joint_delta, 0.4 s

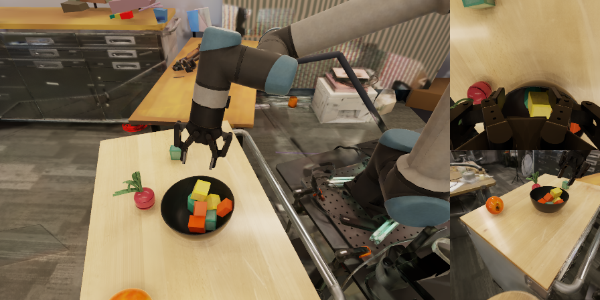R joints -212 -88 113 -125 -76 81, 531 -105 110, 26 13 -96, -90 39 -19, 59. Camera 604 360 547, -22 -73 -65, -96 29 0

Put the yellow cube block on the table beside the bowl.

R557471534463475570499
